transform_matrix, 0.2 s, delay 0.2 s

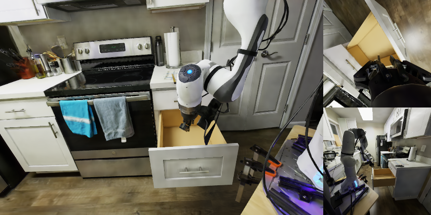R 460 105 -101, 29 -38 -88, -12 90 -42, 40. Camera 59 607 321, 69 -58 -44, -67 -74 -7
matrix: -0.949 -0.116 0.292 0.460 -0.226 0.898 -0.378 0.105 -0.218 -0.425 -0.879 -0.101; gripper: 0.040

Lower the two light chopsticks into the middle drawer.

matrix: -0.964 0.163 0.212 0.544 0.092 0.946 -0.311 0.049 -0.251 -0.280 -0.927 -0.026
